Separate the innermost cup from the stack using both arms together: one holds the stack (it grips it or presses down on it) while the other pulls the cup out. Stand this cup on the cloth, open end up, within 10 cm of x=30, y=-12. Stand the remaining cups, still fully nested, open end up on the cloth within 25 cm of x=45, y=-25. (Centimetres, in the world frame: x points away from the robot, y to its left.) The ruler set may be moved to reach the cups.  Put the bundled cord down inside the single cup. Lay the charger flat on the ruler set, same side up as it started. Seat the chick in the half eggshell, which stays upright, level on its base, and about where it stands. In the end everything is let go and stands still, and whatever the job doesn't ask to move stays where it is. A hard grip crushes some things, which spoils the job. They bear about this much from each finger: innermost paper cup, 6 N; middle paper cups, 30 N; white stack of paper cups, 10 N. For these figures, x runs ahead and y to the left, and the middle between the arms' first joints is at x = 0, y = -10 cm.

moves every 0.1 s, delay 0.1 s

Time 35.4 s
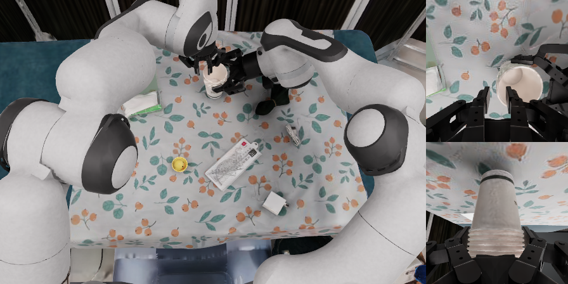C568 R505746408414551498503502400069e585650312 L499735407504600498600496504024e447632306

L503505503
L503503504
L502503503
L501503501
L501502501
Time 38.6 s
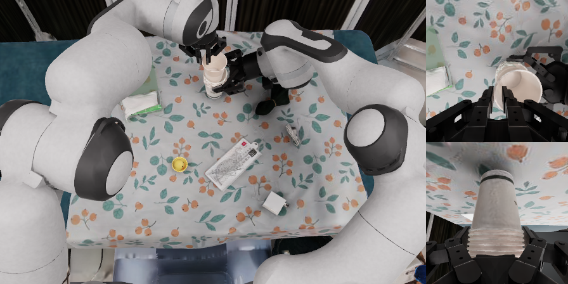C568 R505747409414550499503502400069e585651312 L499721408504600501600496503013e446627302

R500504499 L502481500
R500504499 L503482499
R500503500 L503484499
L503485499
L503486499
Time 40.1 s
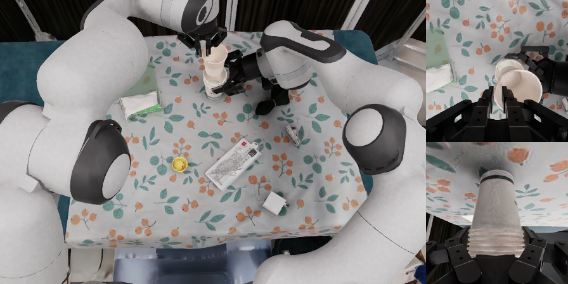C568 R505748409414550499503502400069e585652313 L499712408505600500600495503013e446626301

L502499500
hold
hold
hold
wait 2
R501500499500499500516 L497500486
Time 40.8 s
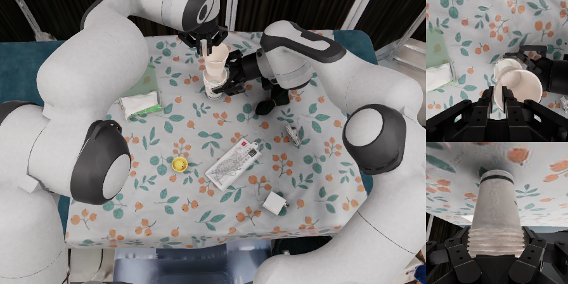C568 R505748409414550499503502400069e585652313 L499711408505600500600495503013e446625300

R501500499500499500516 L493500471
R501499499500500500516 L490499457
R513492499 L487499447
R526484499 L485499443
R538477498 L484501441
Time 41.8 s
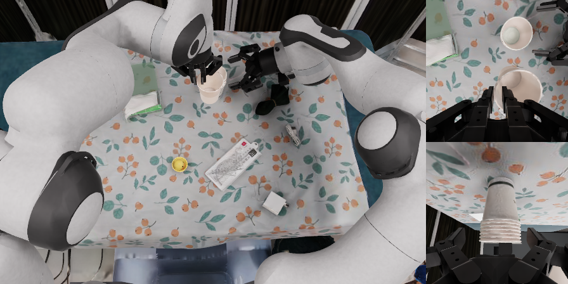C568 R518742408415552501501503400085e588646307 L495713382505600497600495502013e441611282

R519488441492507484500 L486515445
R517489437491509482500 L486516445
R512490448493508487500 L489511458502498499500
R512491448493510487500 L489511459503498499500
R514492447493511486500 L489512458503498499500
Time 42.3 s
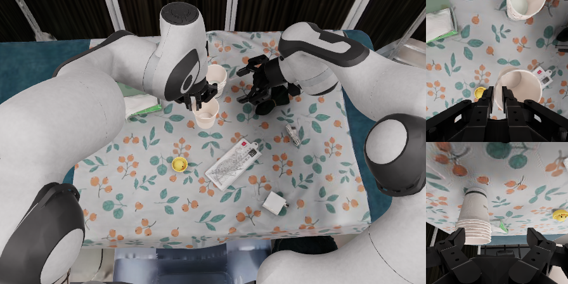C568 R524739394425566501497498400085e585630297 L492718366505600497600495502013e438605272

R516493443492512485500 L489515453503499499500
R513494452493511488500 L491512462
R514495450493511487500 L490512460503499500500
R516496448493512486500 L489512458503499500500
R518498443493513485500 L489514453503498500500
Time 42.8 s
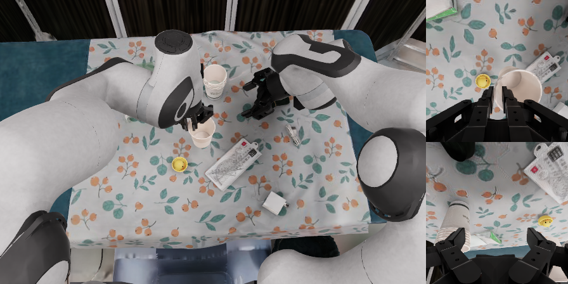C568 R528738381435576502489493401085e576617287 L489723353505600496600495502013e436603263

R520500438493514483487 L488515448503498499500
R522502436492514482487 L487516447503498499500
R523503435492514481487 L486515446503498500500
R523505436493514481500 L485515449504499500500
R523507437494514481500 L486515451504499500500
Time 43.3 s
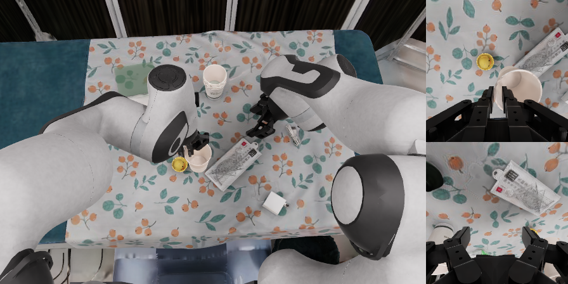C568 R533739363450587501479489403072e563607276 L487729336505600495600495502013e434601254

R523508437494514481500 L487515453504498500500
R518506452495512485500 L490511466504498500500
R518508453496512486500 L491512474504498500500
R518510453496513485500 L493513480504498500500
R520513448495514484500 L494517481503498500500
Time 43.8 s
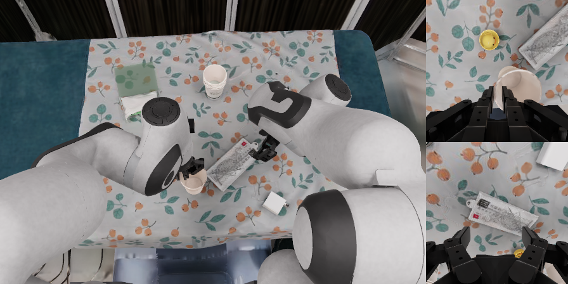C568 R538742348465594499469488406072e551602266 L484734324505600496600495502013e432600247

R517510455496512486500 L496514485503498500500
R519511453496511485500 L497516489503498500500
R522511451496511484500 L499518493503498499500
R524513447496512482500 L500522495503498499500
R522511454497510484500 L501521496502498500500
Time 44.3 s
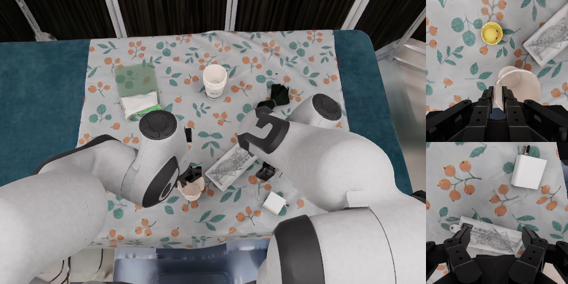C568 R541747335477597496459487410072e543601260 L482738321506600497600494502013e432600248

R523510456497509484500 L501520496
R523508460497509485500 L502518497
R523507462497508485500 L502516498
R522507465498508486500 L502514498
R521506469498507487500 L502512498
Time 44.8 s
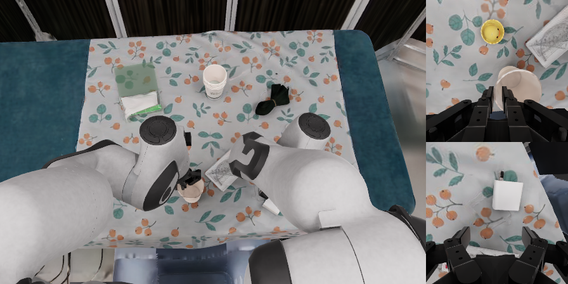C568 R544751324489599493452489413072e537601255 L482742321506600497600494502013e434600251

R520504473499507489500 L502511498
R519503476499506490500 L502510498
R519503478499506490500 L501510498
R518502480499506491500 L501509498
R517501483500505492500e478504486 L501512498
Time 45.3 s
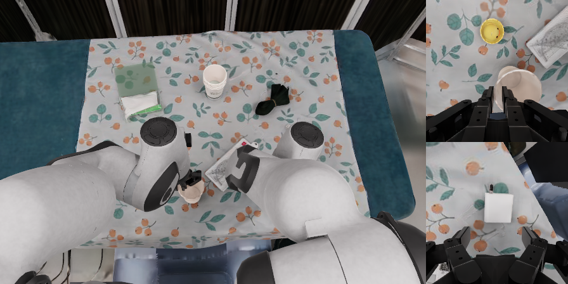C568 R546753319494599492449490414072e535602253 L483743321506600497600494502013e434601253

R517500485500505493500e478504486 L501514498
R518499487501505493500 L501515498
R519499488501506494500 L501513497
R518499488501506495500 L501511497
R516499490501505496500 L501508498
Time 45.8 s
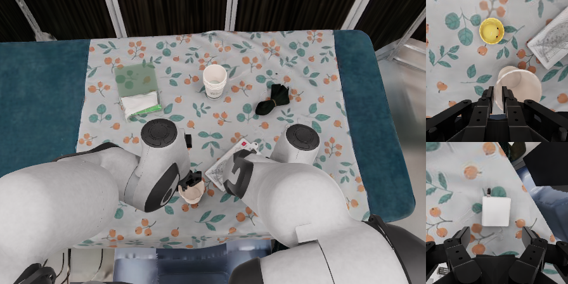C568 R547753317497600491448491415072e532602252 L483745321506600496600494502013e435601254

R511499494501504497500 L500507498
R506499498 L500506498
L500506498
R498500502 L500506498
R497500502 L499505499
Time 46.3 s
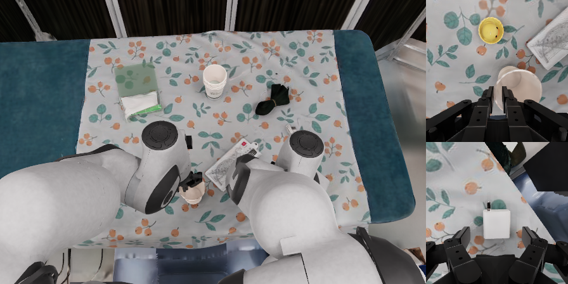C568 R551753316501600492445494417072e529603249 L483746320506600498600494503013e436601255

R496501502 L498503500
R496501502 L498501501
R496501502 L498500502
R496501502 L498499502
R496501502
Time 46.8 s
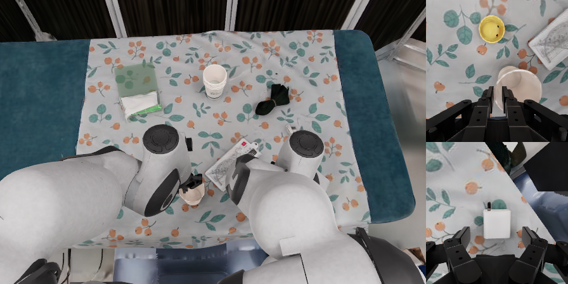C568 R551753316501600493445494417072e528603249 L483747320505600498600495503013e436601256

R496501502
R496501502
R497501501
R497501500
R497501500
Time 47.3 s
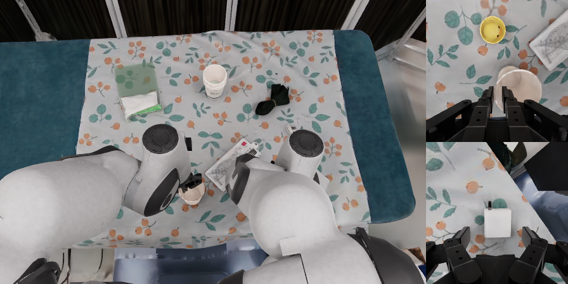C568 R551752316500600493445494417072e529603250 L483747320505600498600495503013e436601256

R497502500
R497511499 L501499500500500500510
R498521498 L501499500500500500510
R499527497 L501499500500500500510
R501532495
R500530494 L499484500
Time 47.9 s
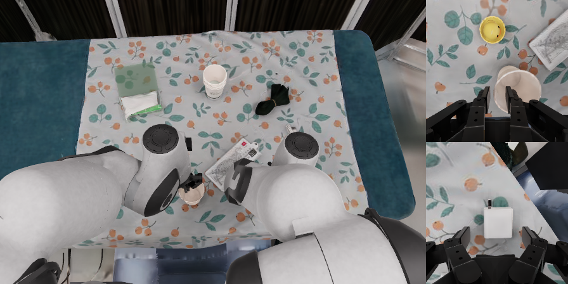C568 R550758316503600493445495417072e537602257 L483747320505600498600495503024e436601255

R498528495499500503500e599507542 L497469500
R496524495500500504500e589511534 L496459500
R496519494500500504500e568511525 L482457501
R498515494e547510518 L468461501
R498511494 L461470500
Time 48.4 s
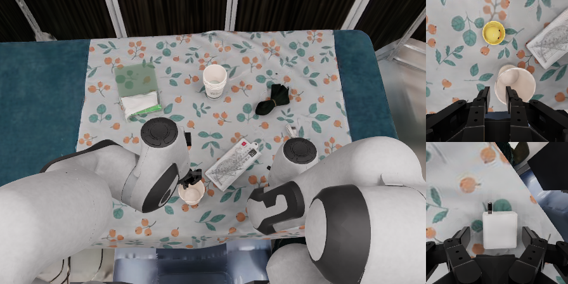C568 R550764316500600493444494418072e557603268 L481738322504600499600496504024e432600247

R499505497 L453478497
R501501500500497498500 L449483495
R503499501500497497500 L449484493
R504499500500497497500 L448484494
R505499499500498497500 L448483494
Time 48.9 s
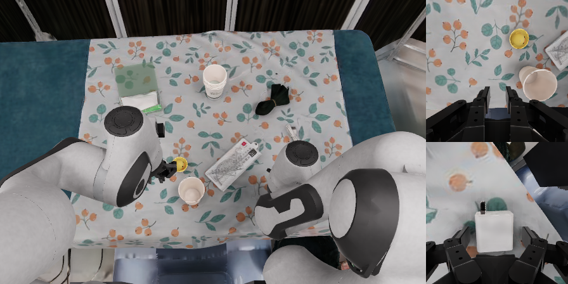C568 R549766315497600492444492418072e563605271 L465732323504600499600496505024e427600236

R506499499500498497500 L449483494
R505499499 L450483494
R504499499 L451483493500502498500
R504499499 L452484493500503498500
R504498499500500498460 L467488492500503498500
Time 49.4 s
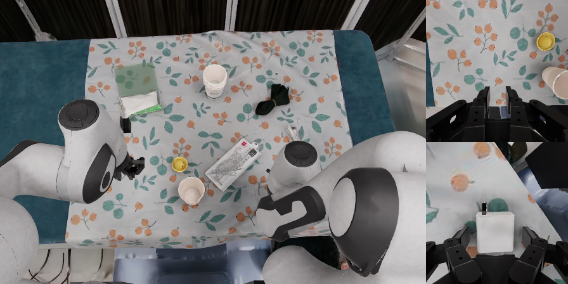C568 R549766315498600492445493417072e563605271 L445727324504600499600496506024e423602226

R504498499500500498460 L481492492500503498500
R504498499500500499460e500499496 L494495491500503498500
R503498500500500499460e500499496 L499498491499503499500
R501486502500499499460 L500498491499503499500
R501486502500499500460 L500498492499503499500
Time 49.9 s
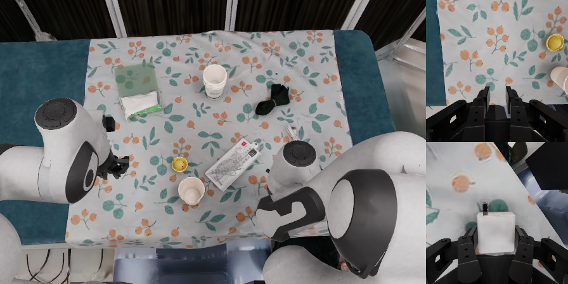C568 R549765315499600492445493417046e562604269 L440725323504600499600496505024e423603222

R501486500500499500460e470491479 L500498493
R504475498e515492457 L501498495
R506471494500498498490e538496447 L501498497
R495473505501494500490e537498461 L502499499
R483472523504489501490e530499474 L502500500
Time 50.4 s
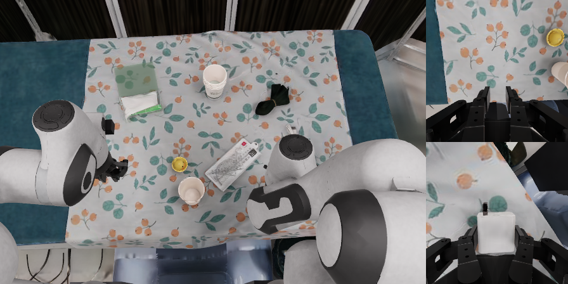C568 R550762314504599489447492415046e559603265 L440725321505600499600495503024e422603220

R472472535506488504490e524500482
R463476546506486505490
R460484547505484505490
R459491543503483505490
R461496543503482502490
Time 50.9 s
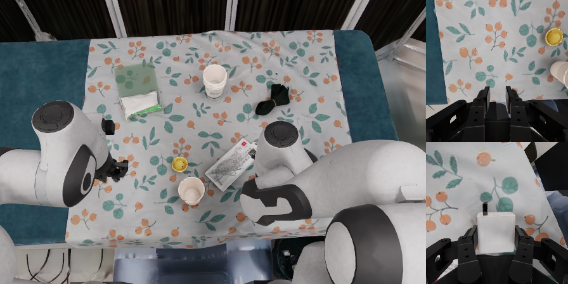C568 R538756325501600493462494408046e555602263 L440724321505600499600495502024e422604219

R468499546505481498490
R474500549506480495490e401512510
R477504548506480494490
R482508542505482494490
R485507537503486497490
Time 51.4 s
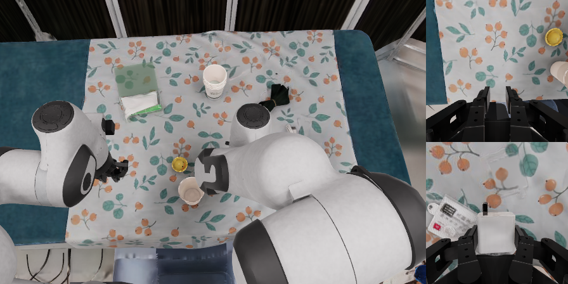C568 R525756338504600497484498401046e532605266 L440724321505600499600495502024e422604219

R491503529502490500490
R494505523502494502490
R495508519502496503490
R496510516502497503490
R498511515502498502490
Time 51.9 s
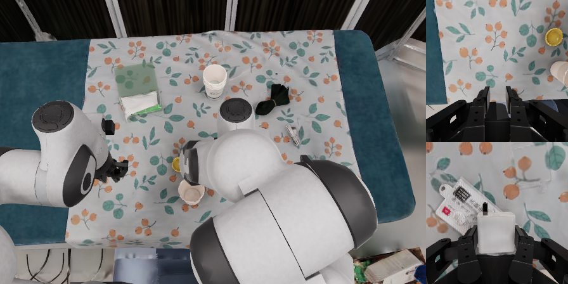C568 R522759342506600497493498400046e521609270 L440725321505600499600495503024e422604219

R499510515503499502490
R499509515503499502490
R500508515504499502490 L501499502
R500508516504499502490 L501499502
R500506516505500502490 L501499502
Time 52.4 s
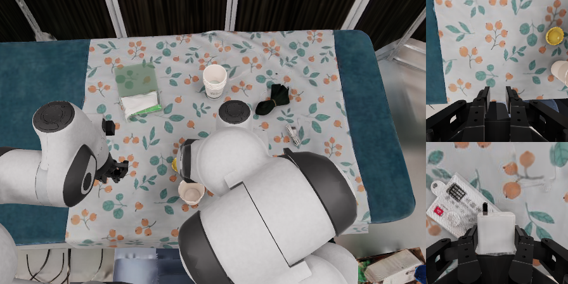C568 R521764341506600496494496400046e518612273 L440725321505600498600495503024e422603220

R500503517505500502490 L501499502
R500500517505499502490 L501499502
R500499517505499502490 L501499502
R500499516505500502490
R500499516505500502490
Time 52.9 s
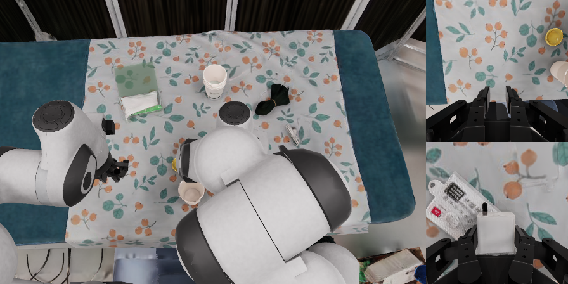C568 R521764342505600497494497400046e517613274 L440725322505600499600495503024e422603220

R500500514504500501490
R500500509
R500500505
hold
hold
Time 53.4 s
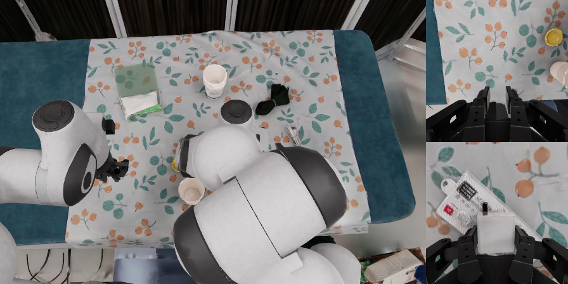C568 R521764346504600500494500400046e517613275 L440725322505600498600495503024e422603220

hold
hold
R500500499500500500519
R500500499500500500519
R500500499500500500519
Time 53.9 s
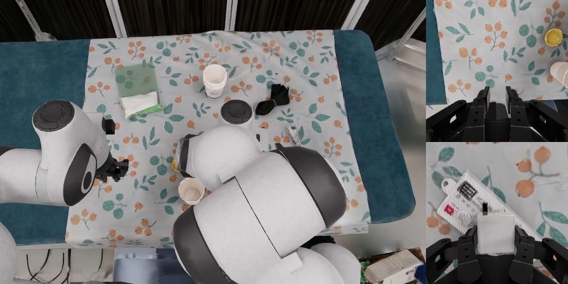C568 R521764346504600500494500400051e516613275 L440725322505600498600495503024e422603220

R500500499500500500514
hold
hold
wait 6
R500476499
R500453499499499501500
